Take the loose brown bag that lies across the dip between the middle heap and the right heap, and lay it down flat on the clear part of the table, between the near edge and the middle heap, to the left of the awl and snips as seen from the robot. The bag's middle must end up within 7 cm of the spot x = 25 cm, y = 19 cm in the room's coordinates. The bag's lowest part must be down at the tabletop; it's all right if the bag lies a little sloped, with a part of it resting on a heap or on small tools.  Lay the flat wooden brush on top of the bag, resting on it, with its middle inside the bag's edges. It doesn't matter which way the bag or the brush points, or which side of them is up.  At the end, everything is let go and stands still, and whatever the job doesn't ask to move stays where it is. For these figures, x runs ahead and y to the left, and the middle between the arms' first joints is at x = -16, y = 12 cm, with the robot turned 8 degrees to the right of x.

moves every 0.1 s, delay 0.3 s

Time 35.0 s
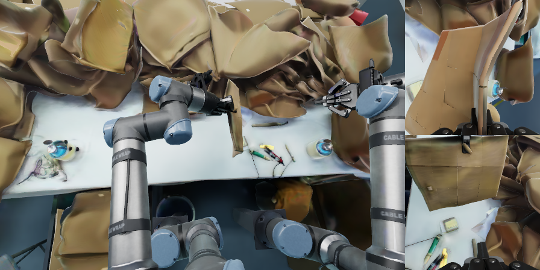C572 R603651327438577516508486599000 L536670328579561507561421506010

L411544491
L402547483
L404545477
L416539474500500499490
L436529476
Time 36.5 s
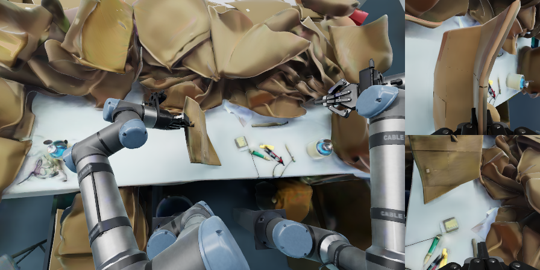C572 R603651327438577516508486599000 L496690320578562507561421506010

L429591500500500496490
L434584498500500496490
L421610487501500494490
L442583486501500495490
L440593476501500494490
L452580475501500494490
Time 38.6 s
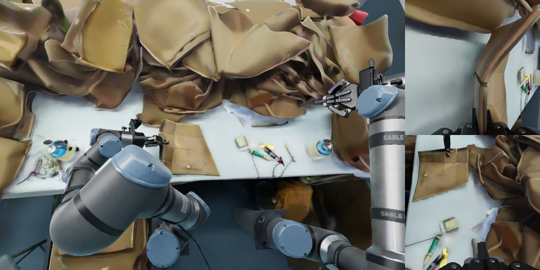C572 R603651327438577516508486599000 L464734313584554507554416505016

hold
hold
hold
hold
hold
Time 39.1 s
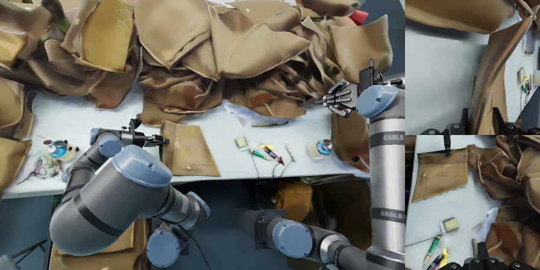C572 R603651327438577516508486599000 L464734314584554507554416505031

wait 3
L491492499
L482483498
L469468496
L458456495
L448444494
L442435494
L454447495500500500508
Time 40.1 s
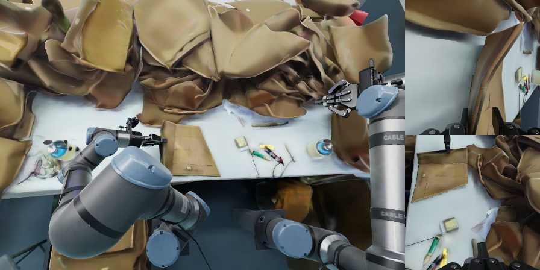C572 R603651327438577516508486599000 L460729313584554507554416505031

L457446495500500500508
L460445495500500500508
L469457496500500500508
L478469497
L487482498
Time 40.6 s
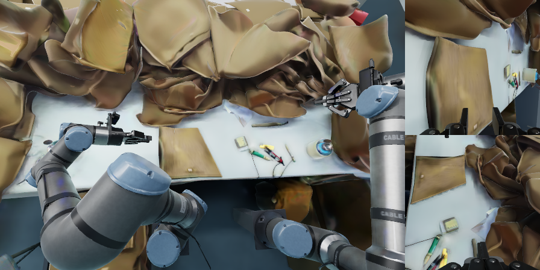C572 R603651327438577516508486599000 L445713312584554507554416505036

L494491499
L497496500
L499498500
hold
hold
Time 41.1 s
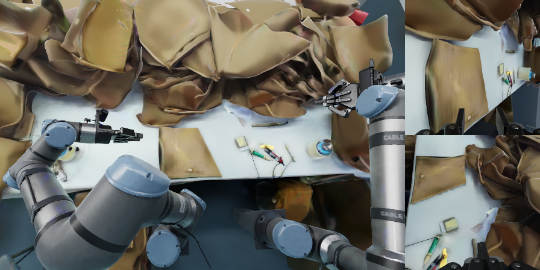C572 R603651327438577516508486599000 L440705311584554508554416505039

hold
hold
hold
hold
hold
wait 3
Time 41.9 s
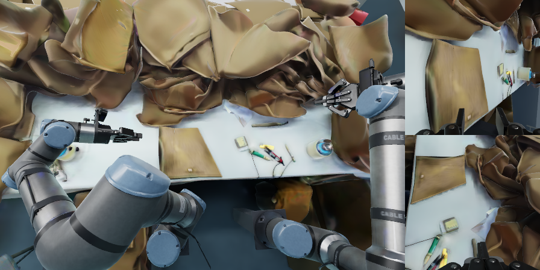C572 R603651327438577516508486599000 L440705311584554508554416505039

hold
L501501501
L505505505502502502500
L511510510504504504500
L520516517506507507500
L529522523509510510500
L539526530512513513500
L549529535515515515500
L559531539518517517500
L569530541521519518500
L579529541524521518500
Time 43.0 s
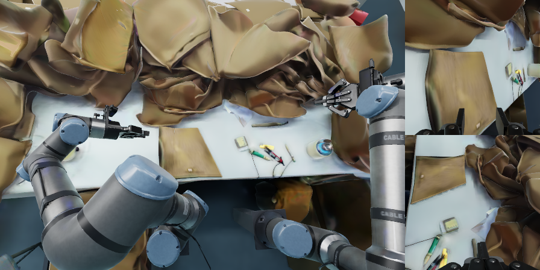C572 R603651327438577516508486599000 L448711318579562505562422493039

L588526540526523517500
L596521537528524516500
L603516532530525515500
L609510526532526513500
L613505518532526512500
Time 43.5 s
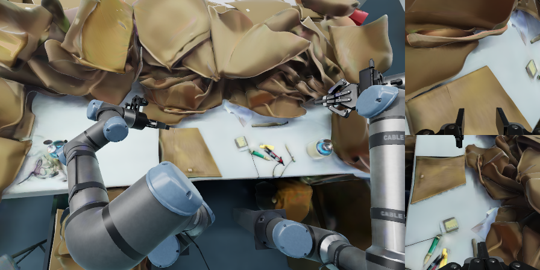C572 R603651327438577516508486599000 L470720330567574505570439462039

L615499510532526510500
L614495501532525508500
L611490493530524505500
L605487486529523504500
L596485480526521502500
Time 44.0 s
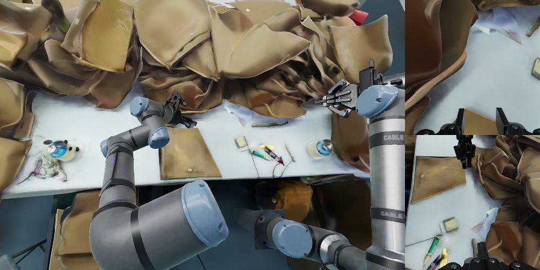C572 R603651327438577516508486599000 L503723336560579514561466428039

L585485477523519501500
L573485476520516500500
L558487479516513500500
L542490483512509500500
L526493489508506500500
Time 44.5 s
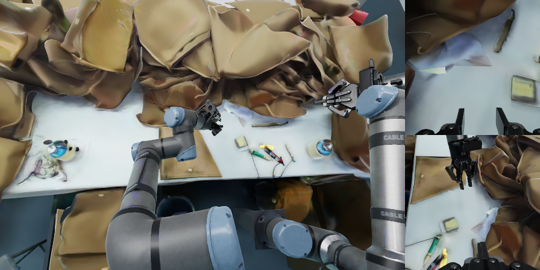C572 R603651327438577516508486599000 L533719332561576522544490411039

L515496493504503500500
L507498497
L503499498
hold
hold
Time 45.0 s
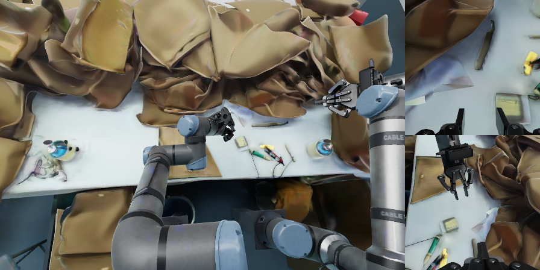C572 R603651327438577516508486599000 L543717327563573524537499407039

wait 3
L507504505
L525515516
L553531529500501501500
L583550538
L606566537
L589556527
L590559518500500499500
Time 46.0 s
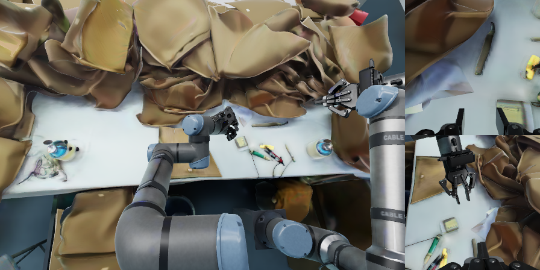C572 R603651327438577516508486599000 L550721331563574524536500407039

L574549509
L553536505
L534524502
L518514501
L509508501
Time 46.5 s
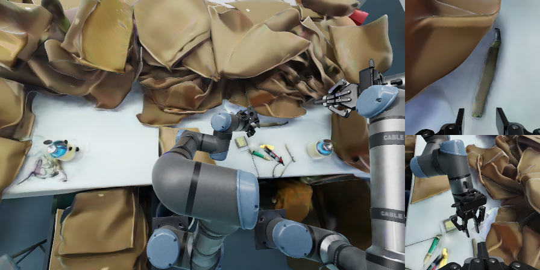C572 R603651327438577516508486599000 L577737338563573524536500407039

L503504500
hold
L497499500
L496498500
L496497500
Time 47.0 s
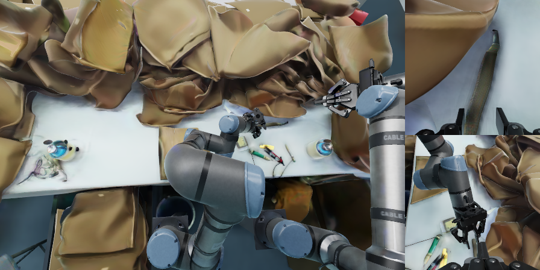C572 R603651327438577516508486599000 L582741338564573524536500407039

L497497500
L498497500
L500498500
hold
hold
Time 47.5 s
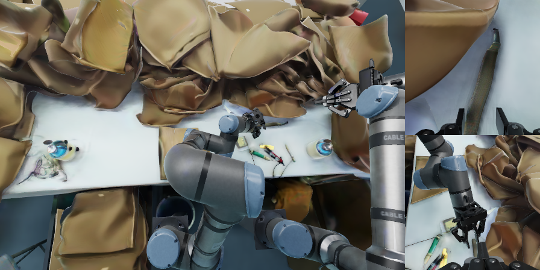C572 R603651327438577516508486599000 L582741338564573524536500407039

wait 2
L501501501
L501502501
L501503502
L500504503
L500504503
L500504503
L500504503
L500504503
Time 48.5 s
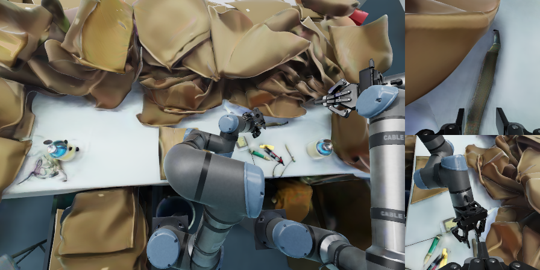C572 R603651327438577516508486599000 L582741339564573524536500407039

L500504502501499500500
L500504502
L499505501
L499505500
L499506500
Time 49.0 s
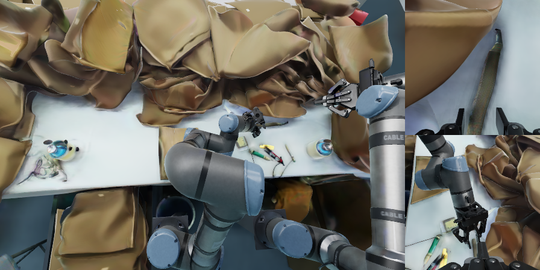C572 R603651327438577516508486599000 L582741340564573525536500407039

L499506499
L499506499
L499506499
L499505499
L499505499
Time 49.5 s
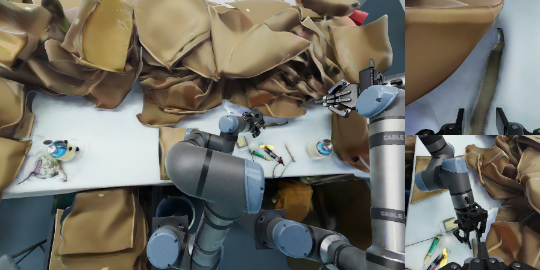C572 R603651327438577516508486599000 L582743340564573525536501407039

L499505500
L499506500
L499506500
L499505500
L499505500
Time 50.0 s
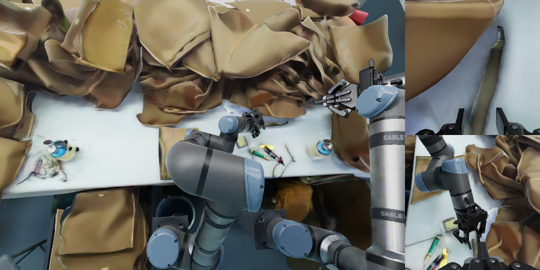C572 R603651327438577516508486599000 L582744340564573525536500407039

L499505500
L499505500
L500500500
hold
L500499500
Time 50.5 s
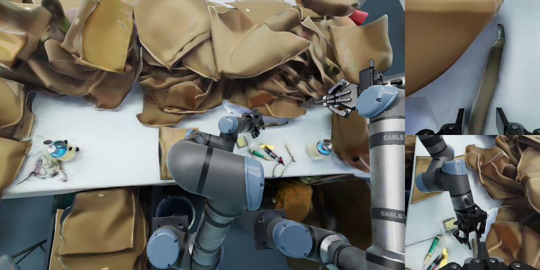C572 R603651327438577516508486599000 L582744340564573525536501407039

L499498499
L499497499
L499497499
L499497499
L500497498
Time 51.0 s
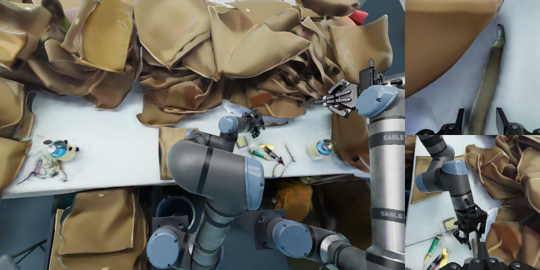C572 R603651327438577516508486599000 L582744340564573525536500407039

L501498494
L502499490
L503500487
L504500485
L503500487
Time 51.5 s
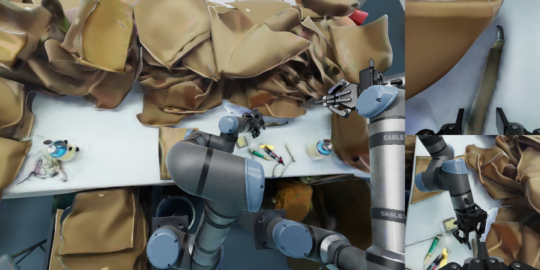C572 R603651327438577516508486599000 L582744339564573525537500407039

L503500487
L503499488
L503499488
L503499490
L503500491
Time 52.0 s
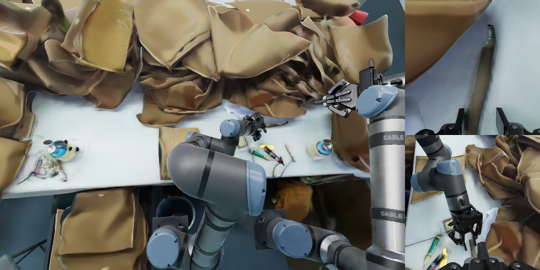C572 R603651327438577516508486599000 L583744335564573525537500407039

L502500491
L502500492
L502500492
L502500493
L501500494
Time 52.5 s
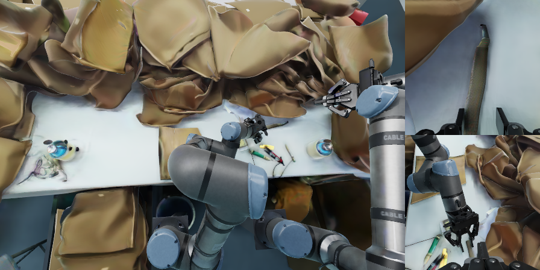C572 R603651327438577516508486599000 L584744332564573525537500407039

L501500495
L501500495
L501500495
L501500495
L501499496
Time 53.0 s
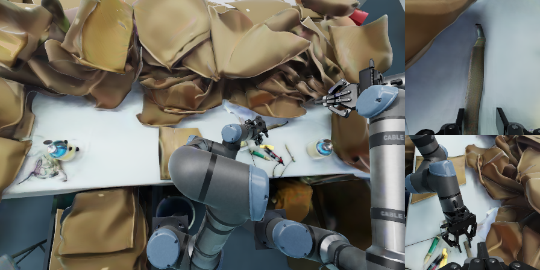C572 R603651327438577516508486599000 L585744330564573525537500407039

L501499496
L501499496
L501500496
L501500497
L501500497
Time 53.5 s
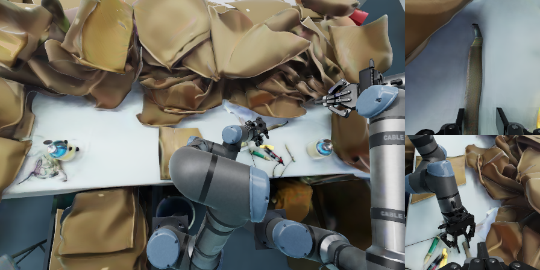C572 R603651327438577516508486599000 L585743329564573525537500407039

L501500497
L501500496
L500500496
L500500496
L500500497
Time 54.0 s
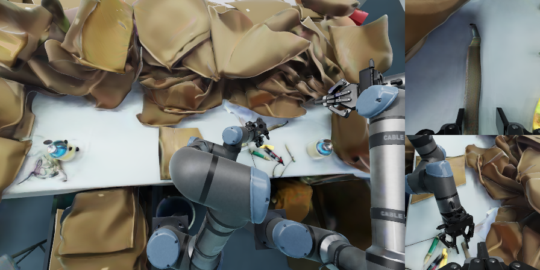C572 R603651327438577516508486599000 L586744328564573525537500407039

L500500498
hold
hold
hold
hold
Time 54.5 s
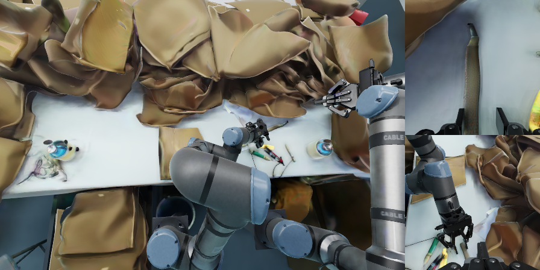C572 R603651327438577516508486599000 L586744327563573525537500407039

L502499502500501500500
L504499504
L509499507500502500500
L513499509
L517500510
L519502509
L521502509
L521502509
L519503508
